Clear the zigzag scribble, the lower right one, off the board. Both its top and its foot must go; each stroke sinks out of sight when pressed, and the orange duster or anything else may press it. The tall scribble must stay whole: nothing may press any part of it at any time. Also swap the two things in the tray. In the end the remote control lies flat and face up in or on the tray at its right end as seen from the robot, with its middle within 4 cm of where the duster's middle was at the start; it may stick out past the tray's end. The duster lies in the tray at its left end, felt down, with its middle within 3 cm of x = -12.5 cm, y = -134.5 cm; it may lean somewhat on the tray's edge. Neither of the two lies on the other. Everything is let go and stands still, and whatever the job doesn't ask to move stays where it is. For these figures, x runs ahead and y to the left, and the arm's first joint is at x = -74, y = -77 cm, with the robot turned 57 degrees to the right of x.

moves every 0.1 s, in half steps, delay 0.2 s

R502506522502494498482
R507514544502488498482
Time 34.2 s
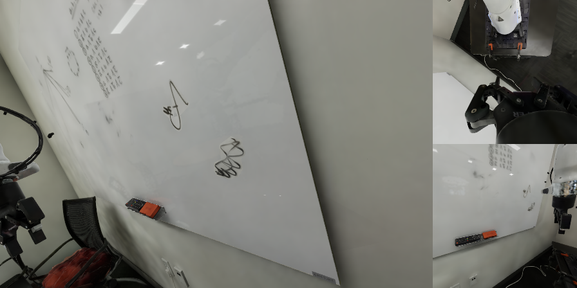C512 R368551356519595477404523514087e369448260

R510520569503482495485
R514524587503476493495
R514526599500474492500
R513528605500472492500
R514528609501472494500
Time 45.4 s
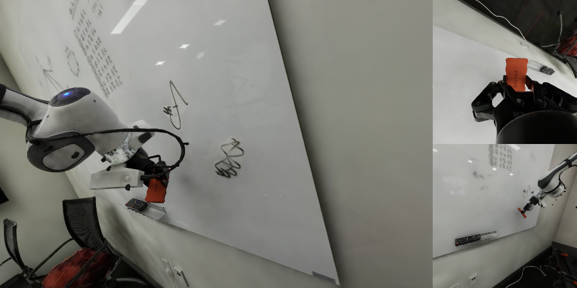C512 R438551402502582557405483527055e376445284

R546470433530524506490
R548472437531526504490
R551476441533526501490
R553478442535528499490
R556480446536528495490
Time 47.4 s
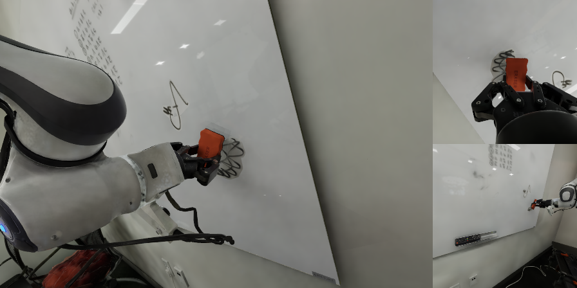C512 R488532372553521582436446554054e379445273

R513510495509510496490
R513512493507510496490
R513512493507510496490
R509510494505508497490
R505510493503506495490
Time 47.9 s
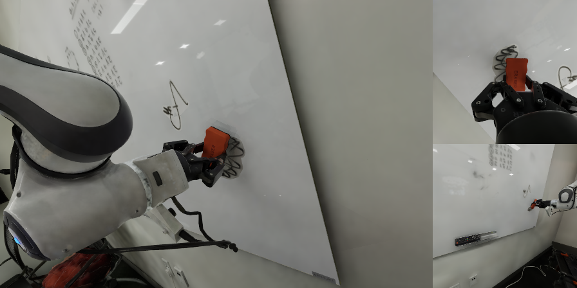C512 R491532372558515580439443554054e381445275

R501510494
R498508492
R498508492
R496508493
R496508493
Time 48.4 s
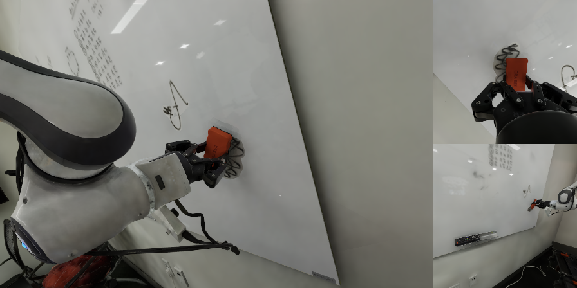C512 R492532372559513580439442554054e382445276

R495508495
R495504497
R496500499
hold
hold
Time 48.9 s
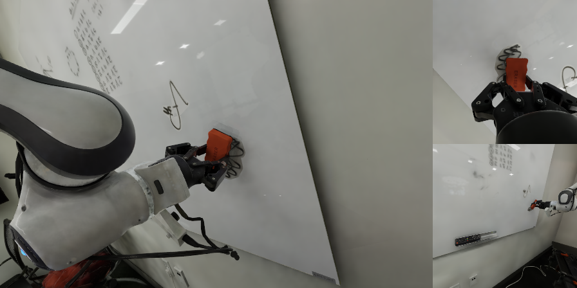C512 R492533371560512579439443555054e382445277

hold
R501498506
R509500513
R515502521
R520506529
R525508534
R528510539
R526516538
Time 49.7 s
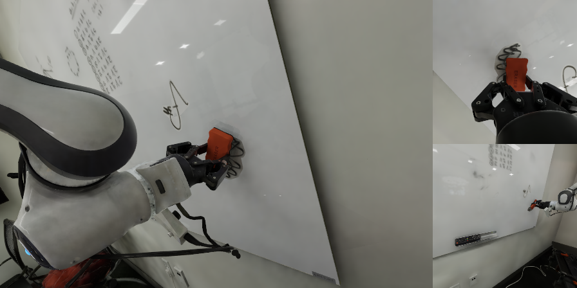C512 R493533372561511579439443555054e382445277

R520520537
R515522534
R511524534
R505534534
R501544535
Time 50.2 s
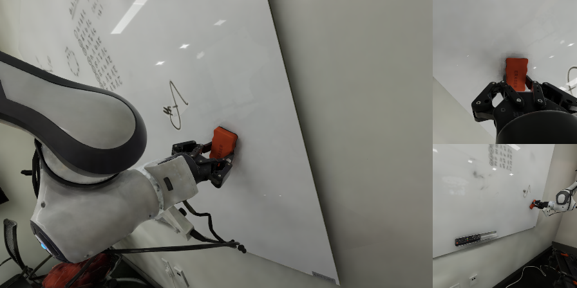C512 R495534374561510578439443555054e385445280

R497554535496496503490
R494560540496496503490
R492560542496496503490
R491558545496496503490
R495548544496494503490
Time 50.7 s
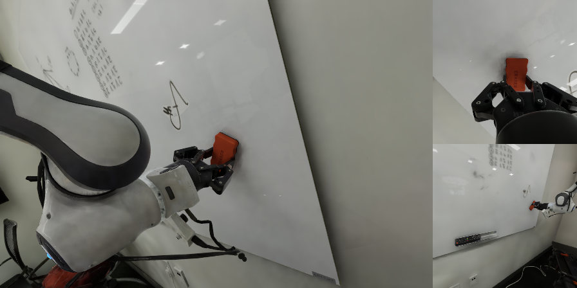C512 R495538374562510578440442555054e387445283

R493542544496494503490
R493540544496494503490
R493540544496494503490
R493536544496494503490
R491536545496494503490
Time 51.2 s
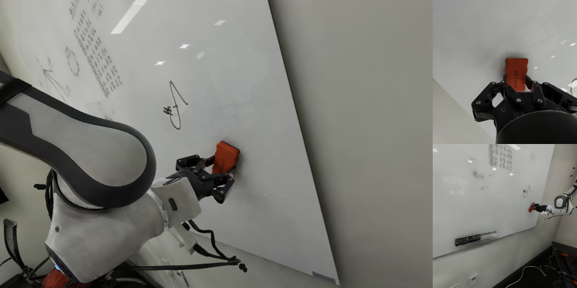C512 R494543375562510577440443556054e389446286

R491536545496494503490
R489538547496494503490
R491534545498492502490
R491530545498492502490
R493524544498492502490
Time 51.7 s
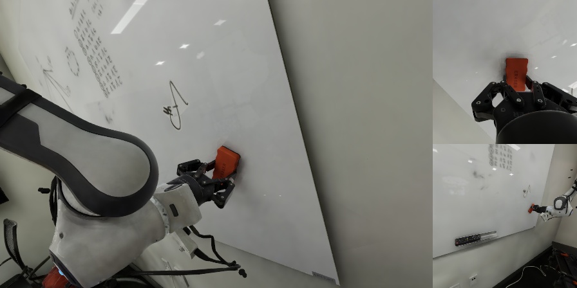C512 R493546376563511577441443556054e391446288

R494520542496494503490
R494518542496494503490
R500500500500500500490
R500500500
hold
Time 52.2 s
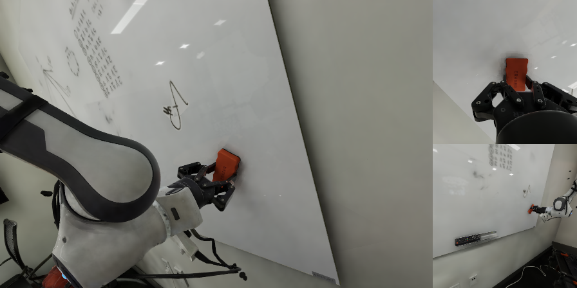C512 R493548376563511577440443556054e392447289

hold
hold
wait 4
R497500505
R497500505
R497500505
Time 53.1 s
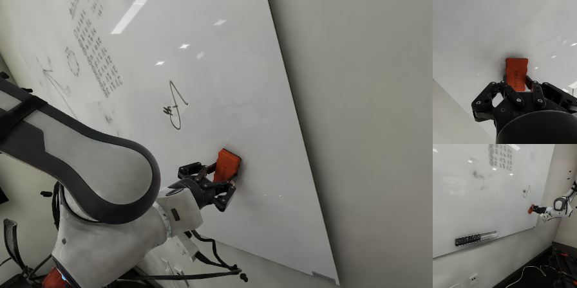C512 R493548376563510577441443556054e392447289

R497500505
R499500504
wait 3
R482500490
R462500475
R436502485496492499490
R415498495493484497490
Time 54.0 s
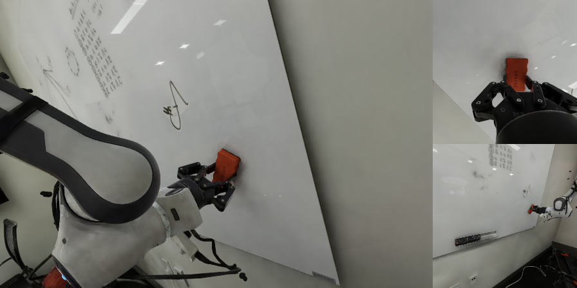C512 R492548376563511577440443556054e391447289

R405494515491476496490
R402494528489470494490
R404496538485468495490
R405500542483466495490
R407502544483466495490
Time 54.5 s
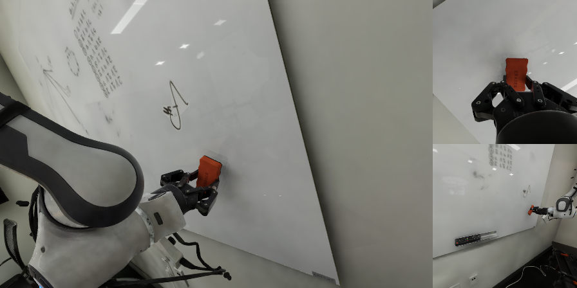C512 R479549379553513584433446551054e387446285

R408504541483466495490
R410506541483466495490
R410506541481466498490
R412504540481466498490
R415502542481466498490
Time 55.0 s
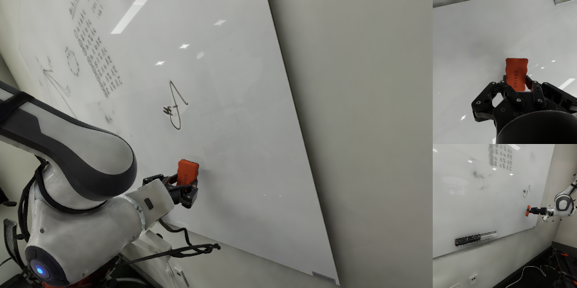C512 R462550389534519592420455539054e384445283

R417502546481466498490
R420502547481466498490
R422504547479468498490
R422506547479468498490
R424506548479468498490
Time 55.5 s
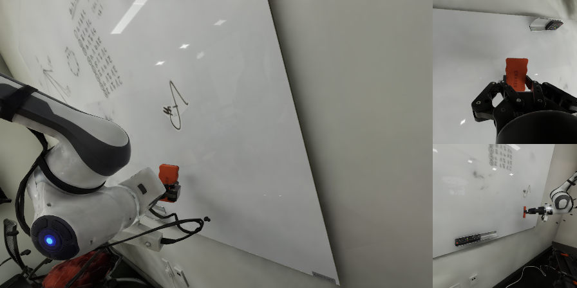C512 R445551399513528595411461523054e382445283

R424508548479468496490
R428510549479470496490
R429514551478472494490
R431518553478472494490
R432522557478474492490
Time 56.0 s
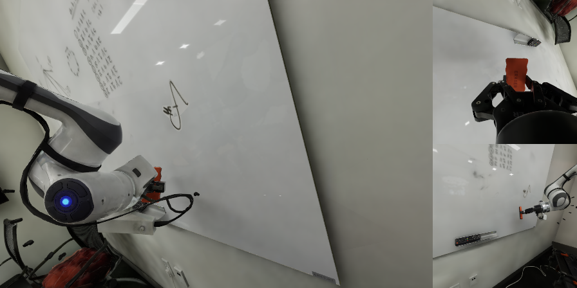C512 R429551408493537593406467506054e381445285

R434524558480476492490
R437524560480476490490
R437526562482478490490
R440526563481480488490
R440526563483480487490
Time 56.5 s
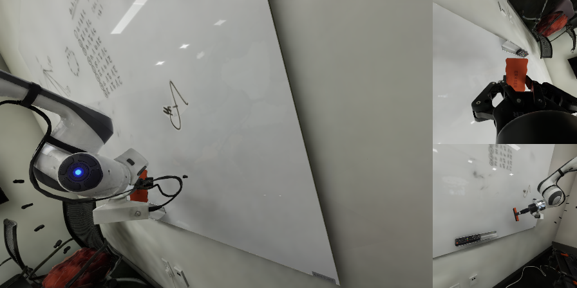C512 R413552418478546586404473490054e381445290

R440526565483482485490
R442526567485484485490
R443526569484484483490
R443528571486486482490
R445528572486488480490
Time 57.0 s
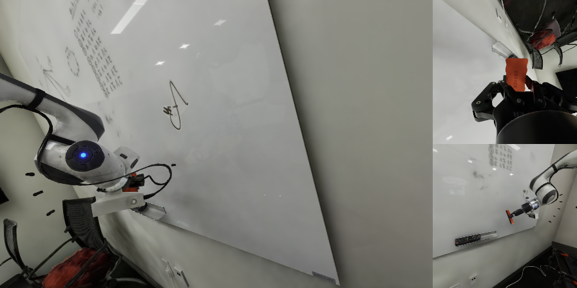C512 R399555428470554579405481477054e381447298

R445528572488488480490
R446528574490490480490
R448528576491490477490
R449528578491492477490
R449528580493492477490
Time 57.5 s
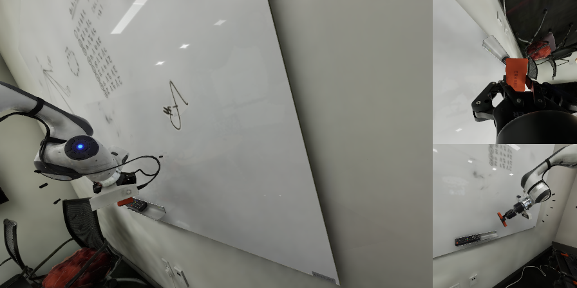C512 R385558439469562572406492466054e380450307

R449528582495494475490
R450528584497496474490
R450528586497496474490
R451528588499498474490
R453528589500498471490
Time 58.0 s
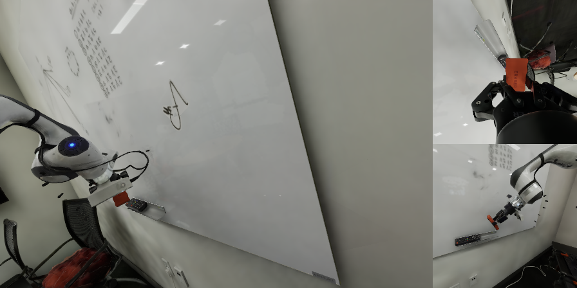C512 R373562451473569568410507457054e378454318

R455530589502500471490
R455530589504500471490
R457530590504500471490
R457528590506500470490
R458526592506502468490
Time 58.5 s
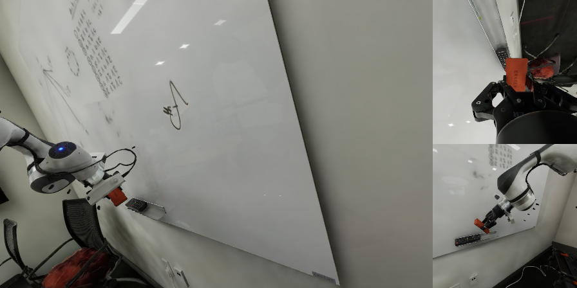C512 R361566464483573566416524451054e371462330

R456524593508502468490
R454524593508500468490
R450526594508498468490
R452528594508498468490
R454530595508498468490
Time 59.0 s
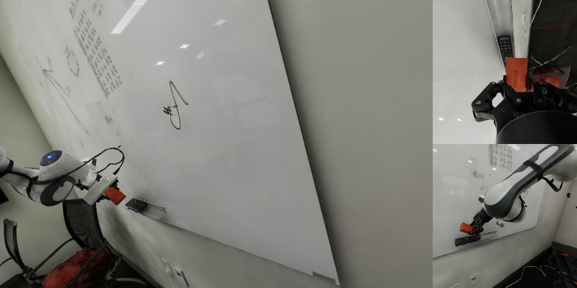C512 R350570477496574568425542449054e353473337

R455532597506498468490
R453534598506498468490
R454534595506498470490
R459534590507498472490
R471532575506498478490
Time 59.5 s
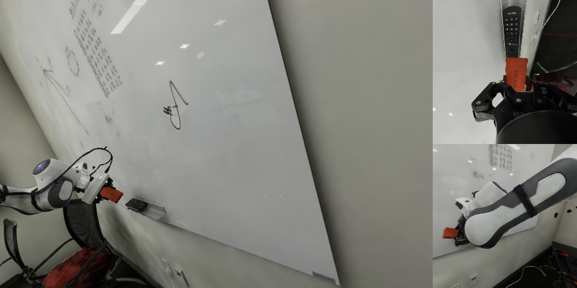C512 R339573490507571570438558447054e336490340

R479530566505500483490
R487528558503502485490
R490524551502502487490
R493522544502502489490
R497520537503504493490
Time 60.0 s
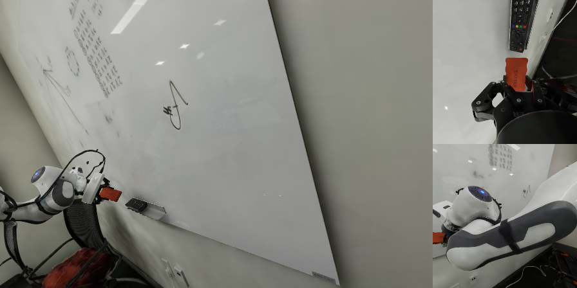C512 R331576501514568572448567447054e330506344

R506520529501504496490
R510520527
R512520526499504496490
R512518528501504496490
R512518530501506496490
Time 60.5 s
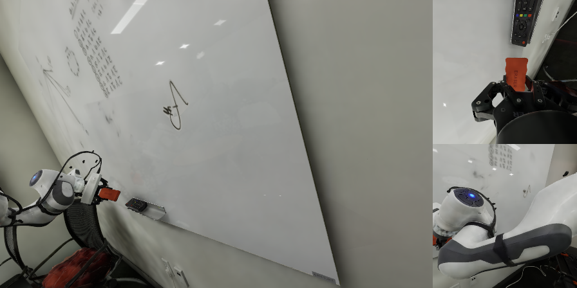C512 R327577504517566573453571447054e330513346

R515520525500506500490
R519520523500506502490
R524518518500506502490
R526516515500506502490
R525514513500506502490
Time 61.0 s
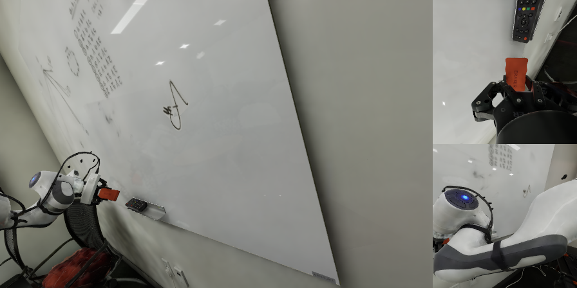C512 R325577506518565574456572447054e331516347

R525514513498506502490
R523512512498506502490
R514510509
R503506505
R494504501
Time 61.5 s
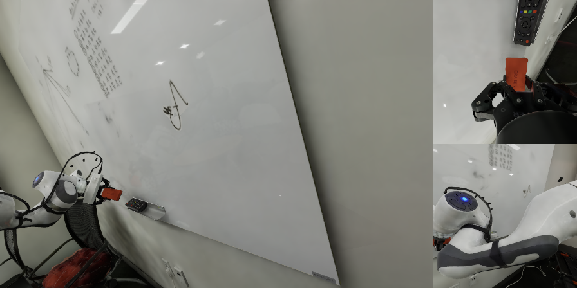C512 R328579508520565573454572448054e332518348

R491502498
R495500497
R499500496
hold
R501500496
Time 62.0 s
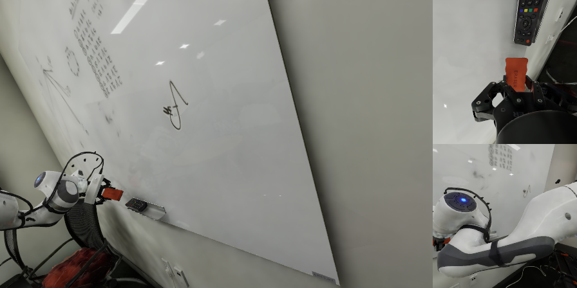C512 R328579509520565573454572448054e334519349

hold
hold
R502498498
R502498498
R502498498
R502498498
R502498498
R502498498
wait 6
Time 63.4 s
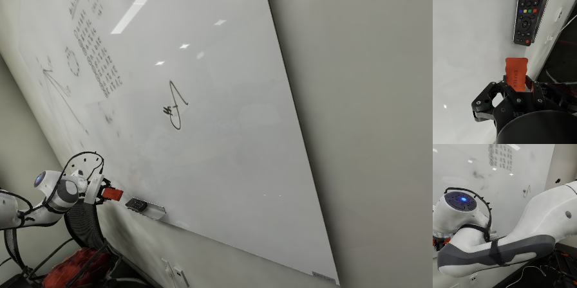C512 R328579508520566573453571448054e334519349

R505518503
R509536506
R518550507
R526560509
R533548501
R538532494505500497490
R540518484505500497490
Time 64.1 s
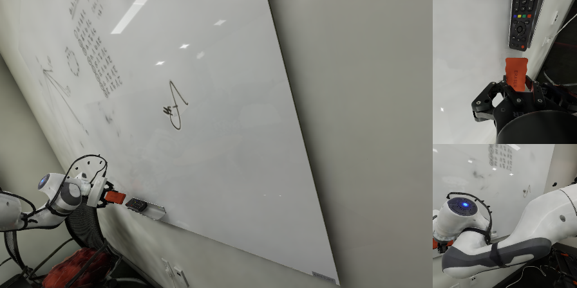C512 R331585507520568571452570447054e334520349

R540508475503500495490
R544502466501502496490
R545498460499504496490
R550496453495506495490
R555496450493508495490
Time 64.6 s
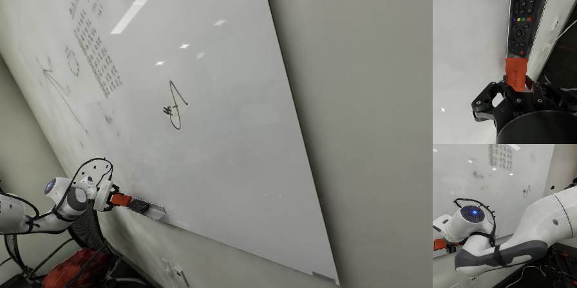C512 R338590505522567571453571448054e333518349

R559496449493510493490
R562498446493510493490
R566498446492512491490
R568500445490512492490
R570500445490514492490
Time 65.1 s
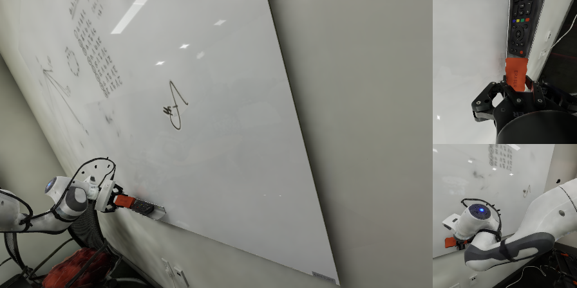C512 R347591497527570566452570446054e331512346

R570500445490514492490
R567498447490514492490
R559496451491514494490
R543498471483516495490
R526500488475520497490
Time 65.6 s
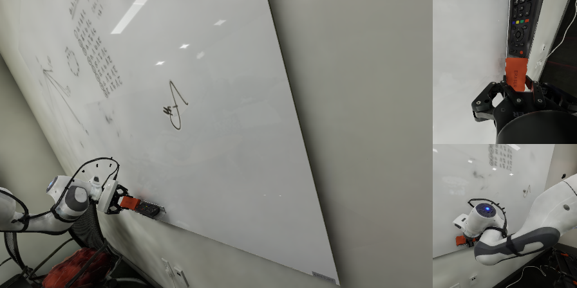C512 R357592489534572560452568445054e329507344

R515502505469522500490
R506504519468524503490
R505508534470526502490
R506508548474524501490
R508512551484518499490
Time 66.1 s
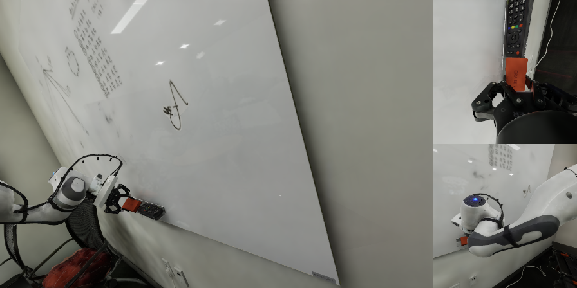C512 R360593484539582541447557437054e332506345

R510520549495510497490
R509530543501506496490
R503534532505504495490
R497534525505504497490
R498530521505502497490
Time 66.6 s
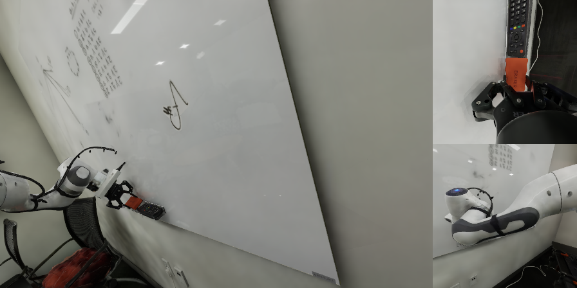C512 R362593488541587527441548435054e341513352

R500526518505502497490
R499522516
R499522516
R499522515
R499520515
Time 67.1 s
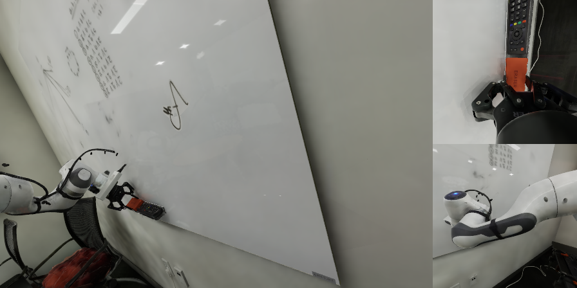C512 R361596489542587528441549435054e342516353

R499520515
R499520515
R498518513
R498518513
R498518513
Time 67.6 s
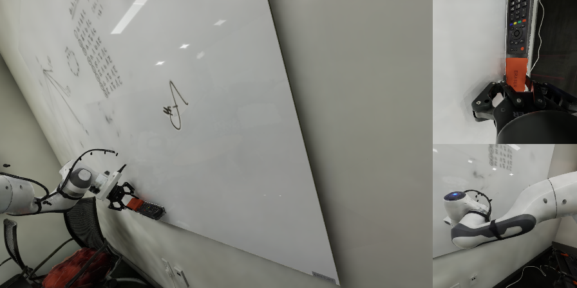C512 R361596489542586528441549436054e343517354

R498518513
R500518512
R500518512
R500518510
R500518510
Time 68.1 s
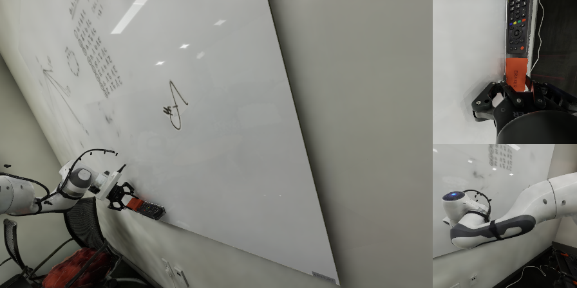C512 R361596490542586527441549436054e343517354

R498510500504500499514
R494504491504500499513
R494504491504500499513
R495500495504500499508
R497476495
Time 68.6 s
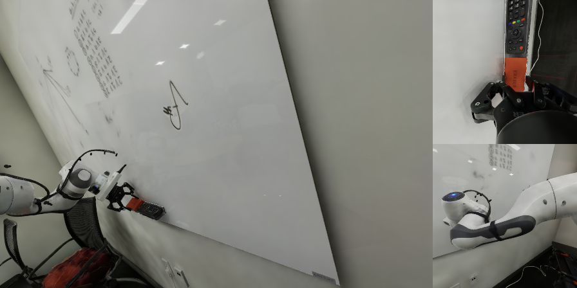C512 R361597489542586527441549436063e343517354

R494460491
R488438482
R484418473
R479402457
R477396446
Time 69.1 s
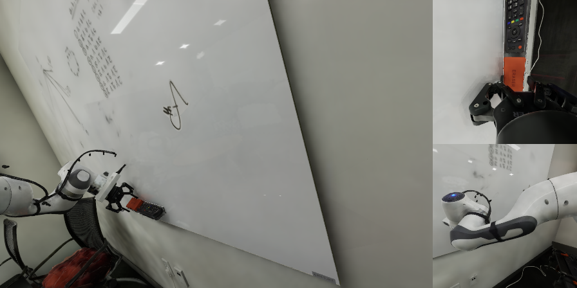C512 R360595489542586528441550436067e342516353

R480406441
R485418438
R495442448
R504462460
R510476469
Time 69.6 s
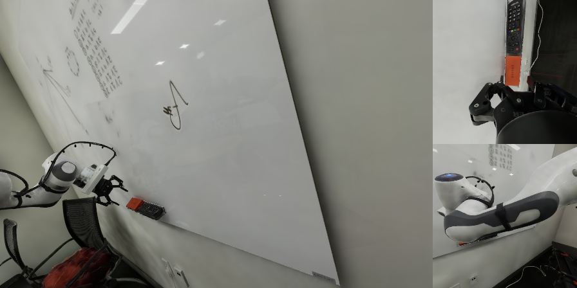C512 R354581484543585529442551437067e336505348

R512482477
R510480482
R507478484
R505480483
R509490484
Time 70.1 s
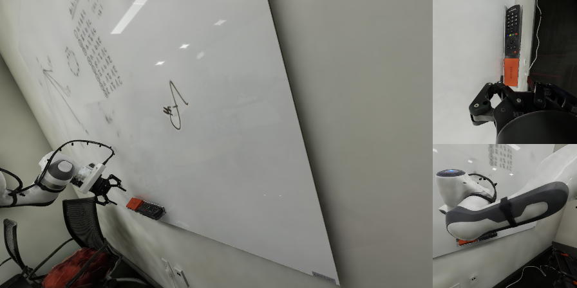C512 R354579482543586529441551437067e334501345

R512502487
R513508493
R510508498
R502506502
R497502505
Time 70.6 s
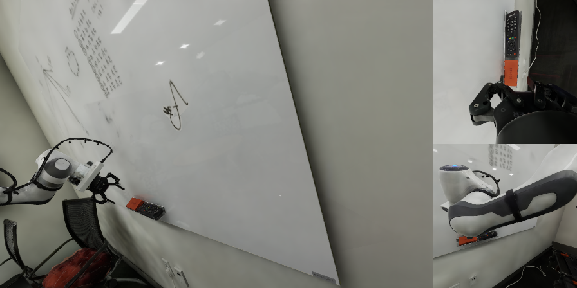C512 R355577480543586529441550437067e333498343

R495500505
R497500505
R497500505
R499500506
R499500506
R499500506
R499500504
R501502504
R503502504
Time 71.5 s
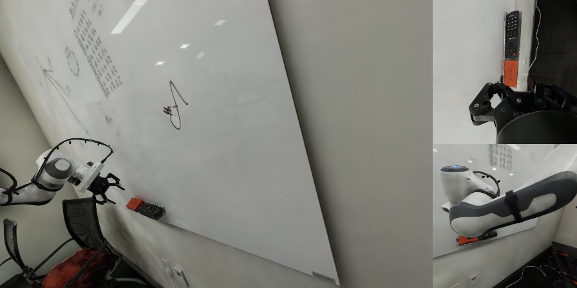C512 R355577479543586529441550437067e333498343

R503502504
R503502504
R502504502
R500504502
hold
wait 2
